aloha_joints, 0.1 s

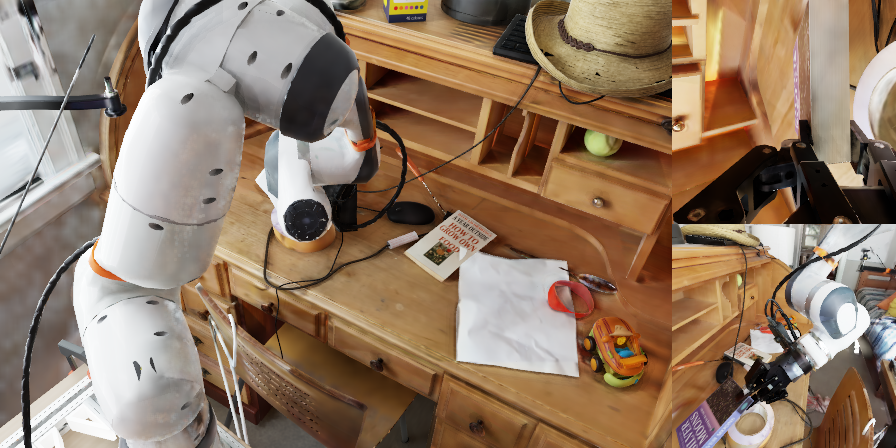R joints -26 22 41 -138 145 149 95, 530 226 122, 62 59 -52, -42 -31 -85, 25. Camera -191 -427 935, 57 44 -69, 62 -79 1
[-0.454, 0.391, 0.720, -2.409, 2.530, 2.598, 1.652, 0.30]

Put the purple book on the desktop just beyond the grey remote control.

[-0.466, 0.352, 0.733, -2.428, 2.514, 2.583, 1.677, 0.00]
